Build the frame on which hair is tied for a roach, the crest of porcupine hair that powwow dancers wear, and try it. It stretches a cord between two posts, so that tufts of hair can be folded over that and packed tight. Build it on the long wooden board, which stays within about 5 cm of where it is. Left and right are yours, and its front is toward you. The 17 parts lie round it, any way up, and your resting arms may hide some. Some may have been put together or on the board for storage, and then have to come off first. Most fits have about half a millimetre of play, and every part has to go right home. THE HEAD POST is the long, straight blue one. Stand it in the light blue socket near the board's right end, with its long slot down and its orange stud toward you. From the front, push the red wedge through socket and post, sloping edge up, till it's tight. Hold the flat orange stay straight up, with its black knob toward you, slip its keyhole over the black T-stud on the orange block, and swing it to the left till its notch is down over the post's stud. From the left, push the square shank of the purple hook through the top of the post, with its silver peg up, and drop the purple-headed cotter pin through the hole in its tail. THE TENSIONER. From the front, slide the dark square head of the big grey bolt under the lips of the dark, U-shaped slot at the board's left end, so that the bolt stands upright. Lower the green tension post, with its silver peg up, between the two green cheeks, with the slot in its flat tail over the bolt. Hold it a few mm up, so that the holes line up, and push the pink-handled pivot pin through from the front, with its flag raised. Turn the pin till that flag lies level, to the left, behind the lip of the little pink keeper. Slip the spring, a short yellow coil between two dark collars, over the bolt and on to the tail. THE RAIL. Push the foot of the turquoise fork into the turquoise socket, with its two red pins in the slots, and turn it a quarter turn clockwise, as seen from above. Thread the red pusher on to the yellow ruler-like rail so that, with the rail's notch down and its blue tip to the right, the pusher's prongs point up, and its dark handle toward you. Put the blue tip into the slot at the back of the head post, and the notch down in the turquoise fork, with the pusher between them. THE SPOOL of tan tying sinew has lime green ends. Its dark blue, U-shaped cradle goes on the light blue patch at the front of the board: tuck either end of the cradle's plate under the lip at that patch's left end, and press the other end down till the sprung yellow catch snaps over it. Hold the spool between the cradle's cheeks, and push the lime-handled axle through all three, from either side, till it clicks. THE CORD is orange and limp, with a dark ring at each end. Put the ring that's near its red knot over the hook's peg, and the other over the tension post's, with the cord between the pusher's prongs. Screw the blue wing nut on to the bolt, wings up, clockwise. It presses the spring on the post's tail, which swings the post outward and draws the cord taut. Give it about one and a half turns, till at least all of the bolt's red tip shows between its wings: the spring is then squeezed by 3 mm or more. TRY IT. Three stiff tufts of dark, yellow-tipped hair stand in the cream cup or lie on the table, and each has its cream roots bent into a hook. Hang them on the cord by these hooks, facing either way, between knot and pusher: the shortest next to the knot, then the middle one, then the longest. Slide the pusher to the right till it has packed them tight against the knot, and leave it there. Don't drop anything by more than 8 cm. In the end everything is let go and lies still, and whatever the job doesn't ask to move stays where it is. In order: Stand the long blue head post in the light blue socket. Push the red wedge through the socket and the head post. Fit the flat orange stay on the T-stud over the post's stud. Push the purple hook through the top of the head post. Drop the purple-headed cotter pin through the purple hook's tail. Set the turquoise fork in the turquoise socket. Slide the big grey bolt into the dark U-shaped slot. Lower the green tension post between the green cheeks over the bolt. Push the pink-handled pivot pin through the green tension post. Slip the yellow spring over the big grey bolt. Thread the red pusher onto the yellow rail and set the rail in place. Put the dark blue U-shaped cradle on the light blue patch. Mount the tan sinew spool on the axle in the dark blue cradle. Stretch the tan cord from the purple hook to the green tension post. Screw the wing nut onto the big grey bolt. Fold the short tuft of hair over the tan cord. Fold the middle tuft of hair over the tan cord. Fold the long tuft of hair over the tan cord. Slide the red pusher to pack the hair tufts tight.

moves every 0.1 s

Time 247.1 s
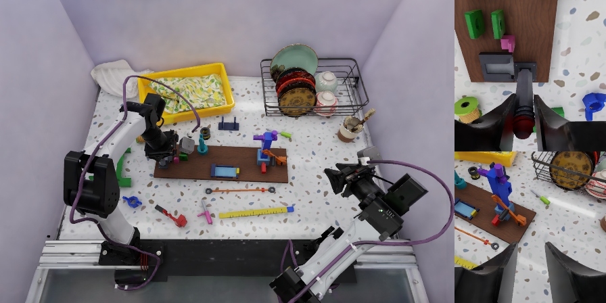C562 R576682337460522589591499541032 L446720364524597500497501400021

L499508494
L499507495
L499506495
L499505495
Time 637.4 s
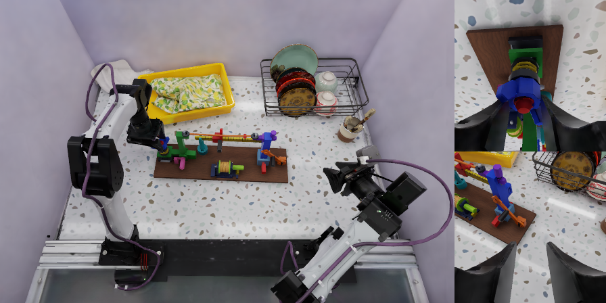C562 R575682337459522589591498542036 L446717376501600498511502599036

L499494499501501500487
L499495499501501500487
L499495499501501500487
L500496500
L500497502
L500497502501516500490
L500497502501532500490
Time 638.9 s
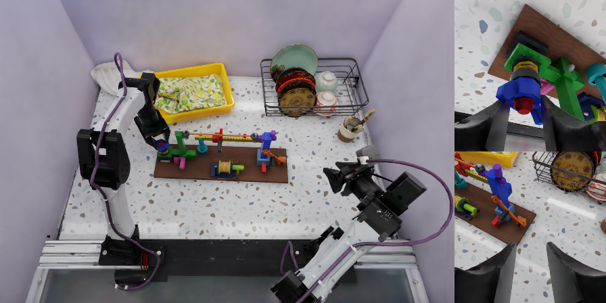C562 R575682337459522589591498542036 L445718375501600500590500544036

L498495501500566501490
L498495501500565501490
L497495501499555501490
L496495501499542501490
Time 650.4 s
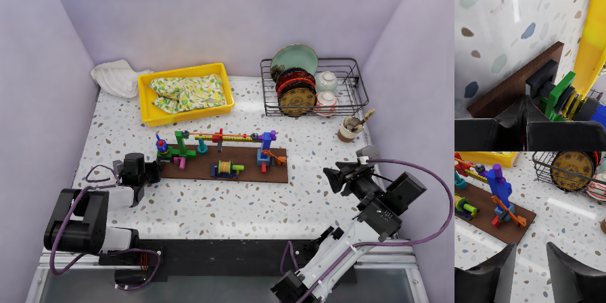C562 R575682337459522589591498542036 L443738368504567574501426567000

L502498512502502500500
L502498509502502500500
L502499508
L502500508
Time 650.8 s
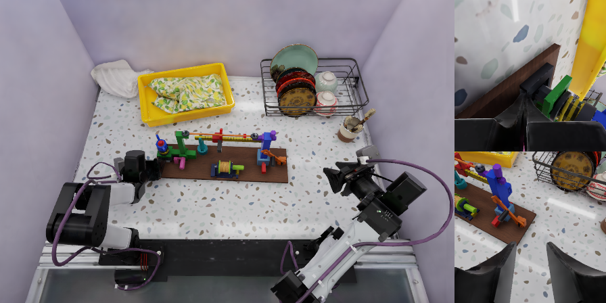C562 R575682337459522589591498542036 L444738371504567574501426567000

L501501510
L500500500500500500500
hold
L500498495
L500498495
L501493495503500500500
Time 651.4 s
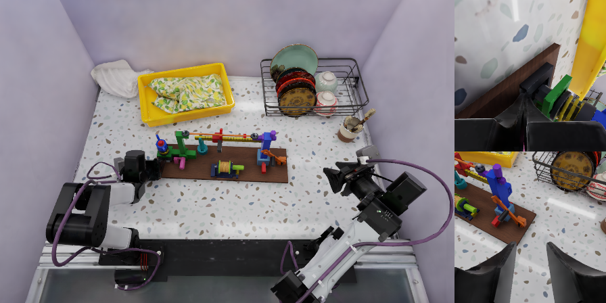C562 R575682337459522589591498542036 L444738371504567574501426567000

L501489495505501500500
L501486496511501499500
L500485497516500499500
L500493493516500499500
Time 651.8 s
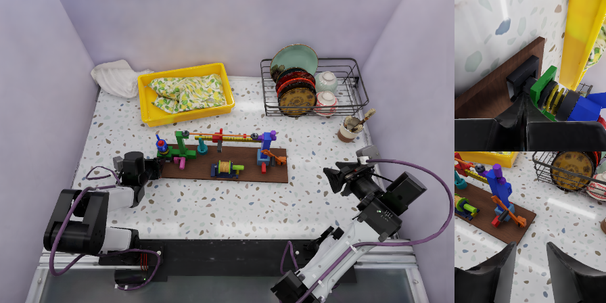C562 R575682337459522589591498542036 L444734371505561579501421561000

L501494493516501500500
L500499494511500500500
L499503494506500500500
L498505494
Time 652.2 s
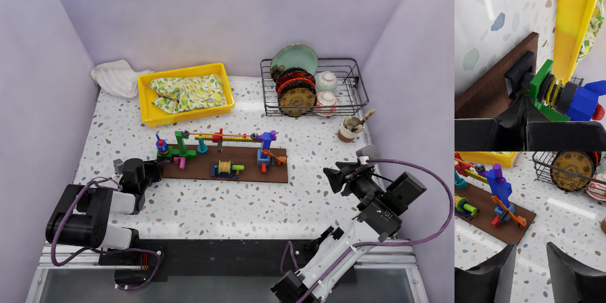C562 R575682337459522589591498542036 L445733370507551586501414551000

L497507494500499501500
L496509494
L496509494
L496509494
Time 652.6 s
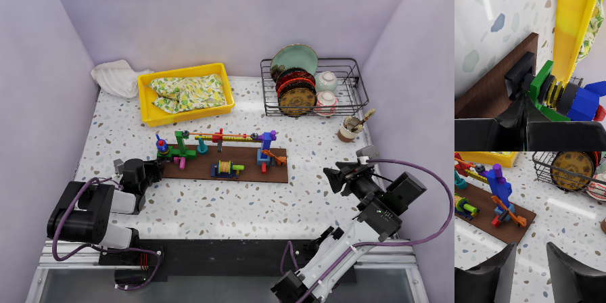C562 R575682337459522589591498542036 L445733370507551586501414551000

L497507494
L497505494
L497505494
L497505494
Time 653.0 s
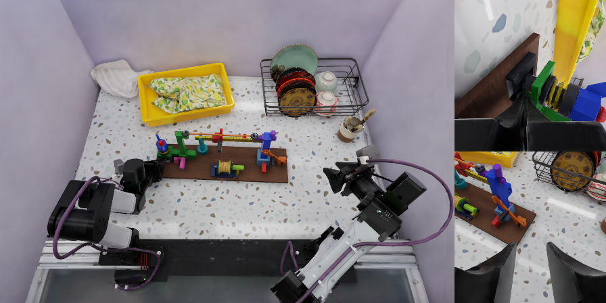C562 R575682337459522589591498542036 L445733371507551586501414551000

L497505493
L498506493
L498505496
L499502499
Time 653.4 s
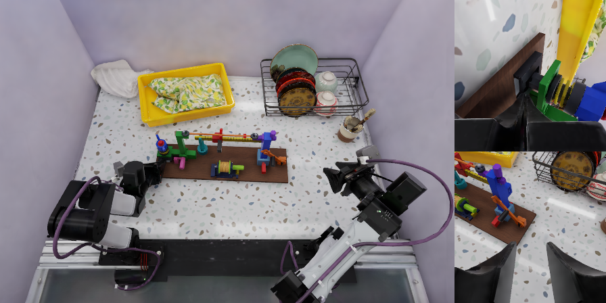C562 R575682337459522589591498542036 L445735369506552585501415552000

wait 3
L500500502
L501499504
L501500505
L502499507
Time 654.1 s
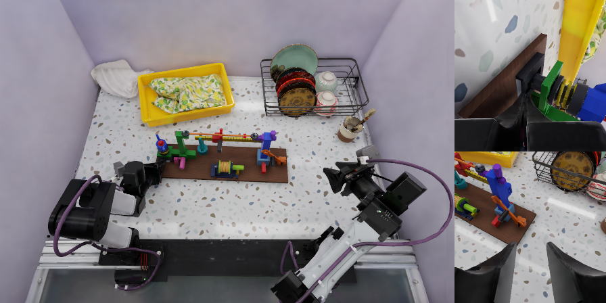C562 R575682337459522589591498542036 L445736369506553585502415553000

L502498509
L502495511
L502492513
L502490515503500499500
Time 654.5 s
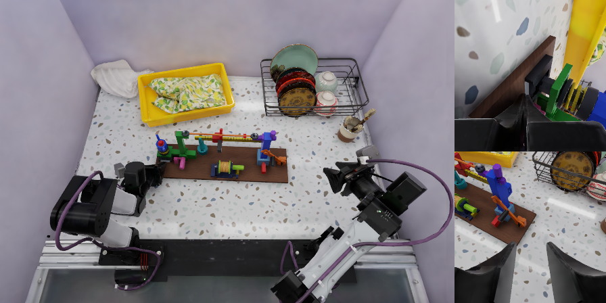C562 R575682337459522589591498542036 L444738368505555583502416555000

L502489516504500499500
L502489516504500499500
L502490515503500499500
L502490516504500499500
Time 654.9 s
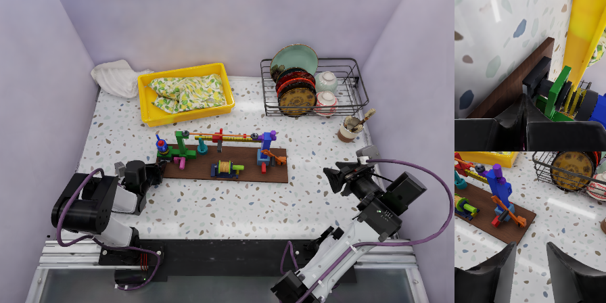C562 R575682337459522589591498542036 L445738370505555584502416555000

L502489516504500499500
L502491515503500499500
L502490514503500499500
L502490514503500499500
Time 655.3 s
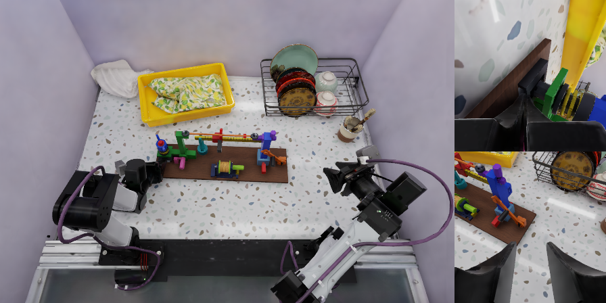C562 R575682337459522589591498542036 L445738371506554584502416554000

L502491512
L502492511
L502492511
L502492511
L501492510
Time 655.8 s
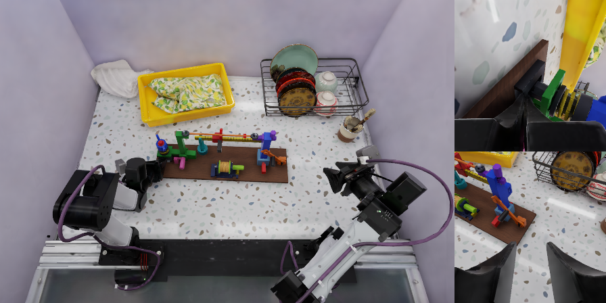C562 R575682337459522589591498542036 L445737372505554584502416554000

L501493507
L501493507
L501493507
L501493507
L501493507
L501493507
L501493507
L501493507
L501493507
L501493507
L501492508
L500492510
L500491511
L500491513
L500491513
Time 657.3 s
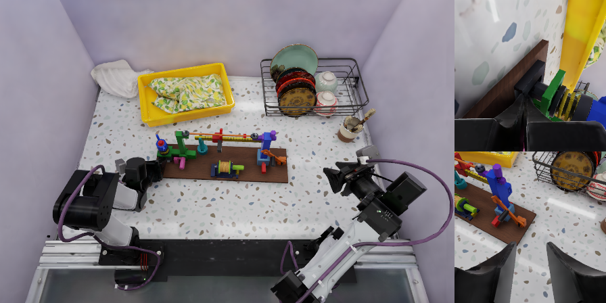C562 R575682337459522589591498542036 L445737372506554584502416554000

L500491513
L500491513
L500490513
L500490513
L500491513
L500491513
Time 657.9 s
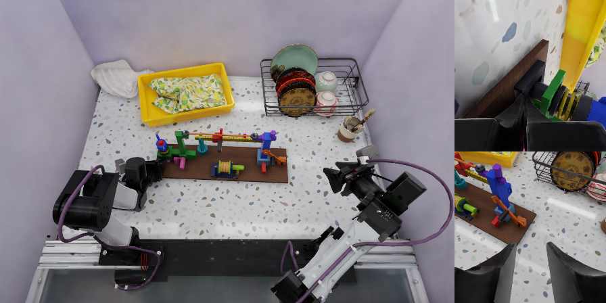C562 R575682337459522589591498542036 L445737372506554584502416554000

L500490513
L500490513
L500491513
L500491513
L500491513
L500490513
L500492505
L500494498500500500500
L500497490499500500500
L500500482497500500500
L499504471494500501500
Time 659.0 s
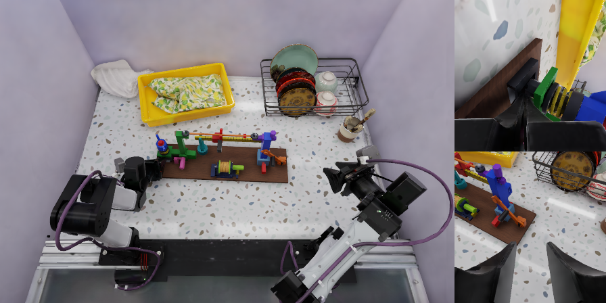C562 R575682337459522589591498542036 L445734372506553585501415553000

L498511459489500501500
L497510453487501501500
L498507453487501501500
L499509461486502502500
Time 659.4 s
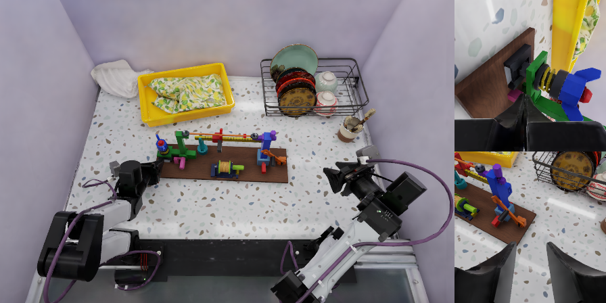C562 R575682337459522589591498542036 L444728365506552585502415552000

L499516466484504503500
L499525469479505503500
L500521472478506503500
L501505475480507503500
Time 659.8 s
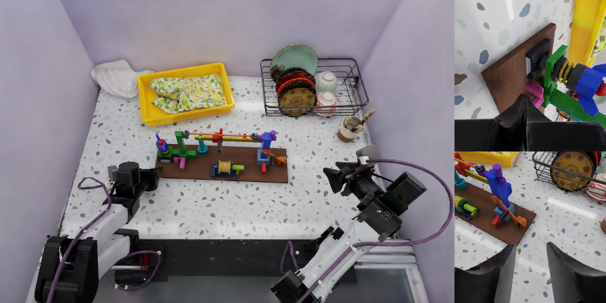C562 R575682337459522589591498542036 L443731359505563578505422562000

L501498475481507502500
L500493471478508503500
L499491466475508503500
L498482466472508503514
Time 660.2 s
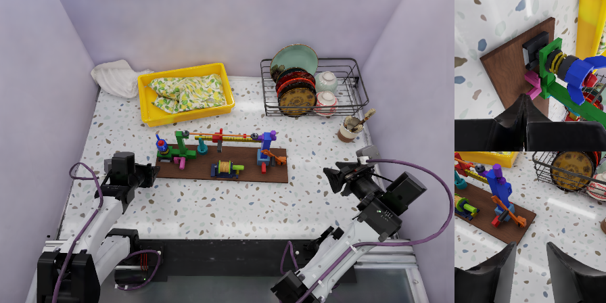C562 R575682337459522589591498542036 L442725357506572569511431571000

L497475466471508503505
L495467474469507503510
L494465481467506503500
L493469498466505503520
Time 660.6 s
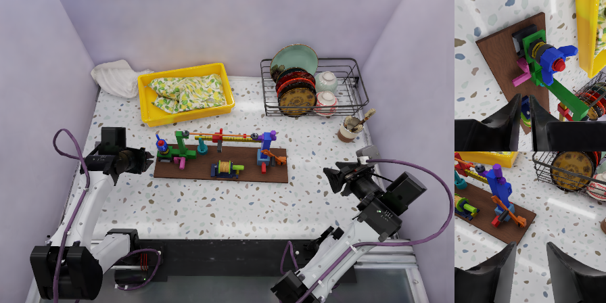C562 R575682337459522589591498542036 L440707359505585552519448583012

L493473511467504504514
L496489517469503504526
L499500515471502503518
L500508508474501503512
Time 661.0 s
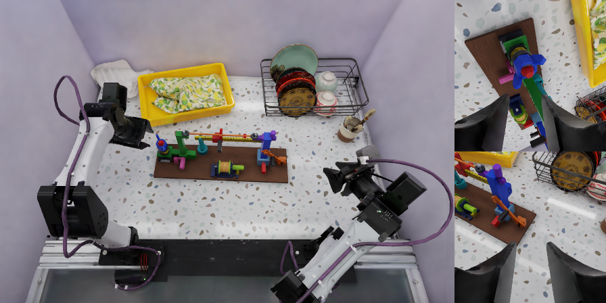C562 R575682337459522589591498542036 L439700372503595531522469592040

L500508496480501503500
L505509492481502503506
L509510489480502502506
L511510492480502502505
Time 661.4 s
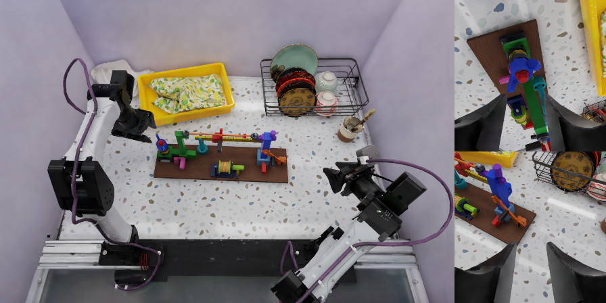C562 R575682337459522589591498542036 L441702377502598519525481595046

L509512490482501501500
L507511485484501501500
L505507483487500501500
L506505486489500501500
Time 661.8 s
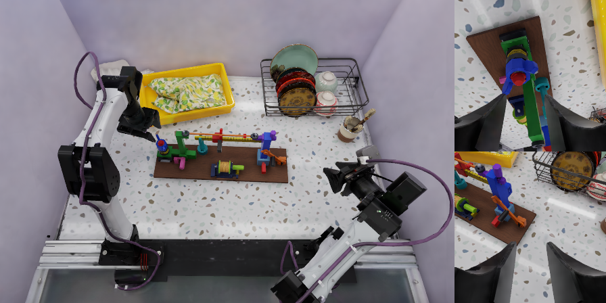C562 R575682337459522589591498542036 L443704378501599510527490596046

L507506488489500501500
L507507488489500500500
L507508489489500500500
L505506487490500500500
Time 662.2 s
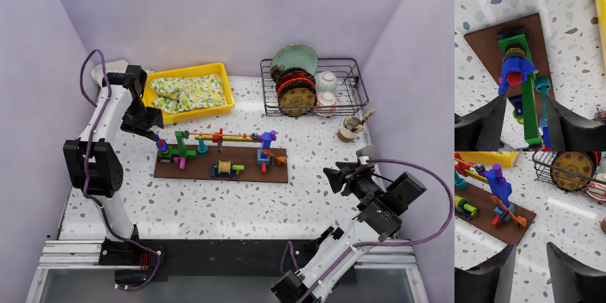C562 R575682337459522589591498542036 L445706379501600506529494595046

L503504486491499500500
L502502485492499500500
L501501484493499500500
L501501485493499500500
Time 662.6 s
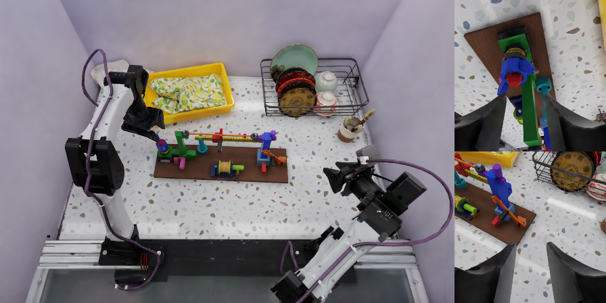C562 R575682337459522589591498542036 L445707379501600505529495595046

L501501485493499500500
L502501486494499500500
L502501490495499500500
L502501494497499500500
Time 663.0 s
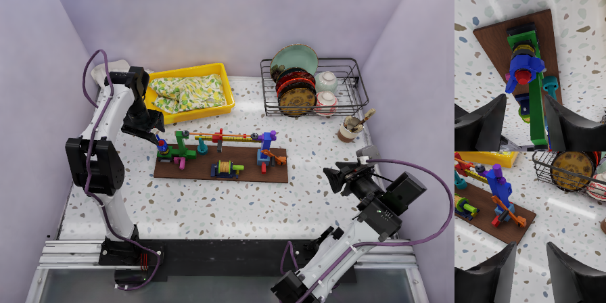C562 R575682337459522589591498542036 L445707376501600500529500596046

L501501497
hold
hold
hold
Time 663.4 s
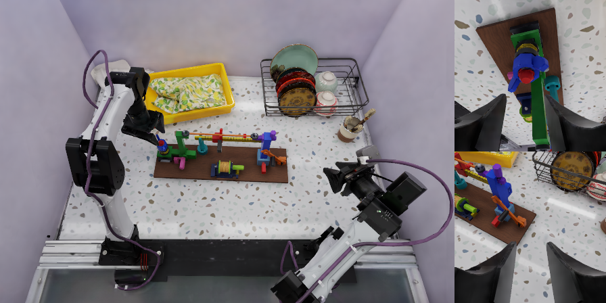C562 R575682337459522589591498542036 L446707375501600499528501596046

hold
L500507504502498499500
L500513508503497499500
L500520507503497499500
L500523505
L500518503
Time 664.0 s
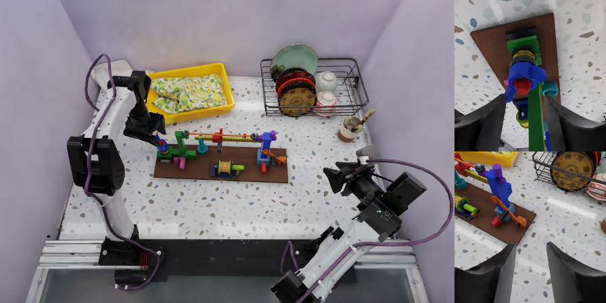C562 R575682337459522589591498542036 L446711376501600499527500596046

L500514502501499499500
L500512500
L500513496499500500500
L500514495
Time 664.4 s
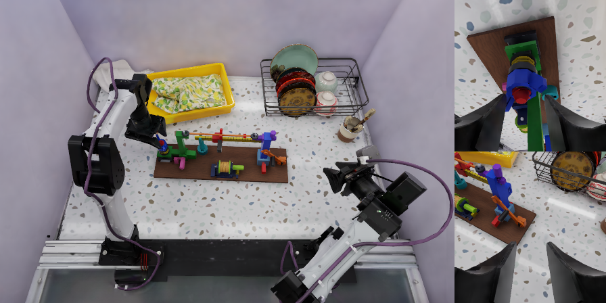C562 R575682337459522589591498542036 L446714377501600499526500596046

L500510496
L499507497499499500476
L499505498500499500476
L499504499500500500482
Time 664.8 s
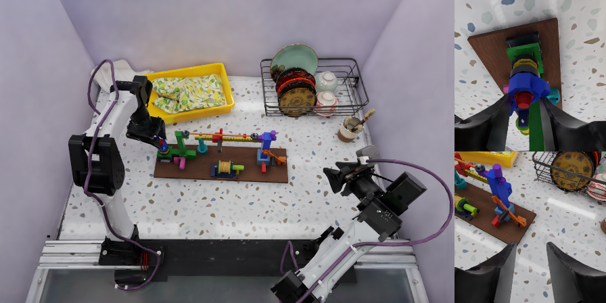C562 R575682337459522589591498542036 L446716376501600499526501597034

L499504499500500500488
L499504499500500500488
L499504499500500500488
L499505500
L500505501
L500505501499514500490
